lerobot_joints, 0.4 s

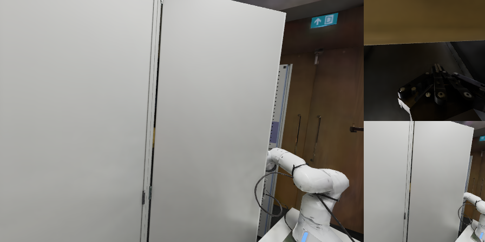R joints -26 81 36 -57 71 133 137, 867 85 93, 60 79 -14, -9 -11 -99, 0. Camera -131 963 686, 81 -58 -8, -58 -81 7
{"j1.pos": -25.5, "j2.pos": 81.2, "j3.pos": 36.3, "j4.pos": -57.3, "j5.pos": 70.5, "j6.pos": 133.5, "j7.pos": 137.1, "grip.pos": 0}

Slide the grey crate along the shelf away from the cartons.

{"j1.pos": -25.6, "j2.pos": 80.6, "j3.pos": 37.0, "j4.pos": -59.2, "j5.pos": 71.3, "j6.pos": 134.6, "j7.pos": 135.8, "grip.pos": 0}
